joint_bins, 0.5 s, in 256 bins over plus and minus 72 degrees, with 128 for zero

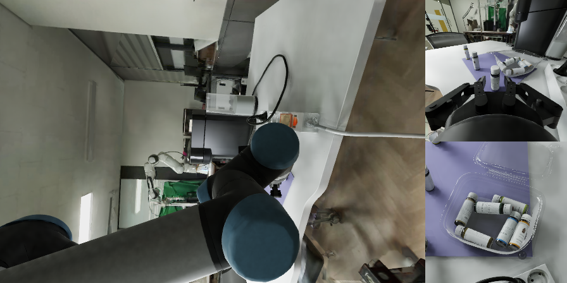R joints -247 -62 132 -111 -32 217, 435 -145 51, 62 70 -35, 75 -67 0, 47. Camera -27 -500 283, 87 48 -9, -6 -8 -99

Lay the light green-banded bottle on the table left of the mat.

127 116 119 149 117 106 140
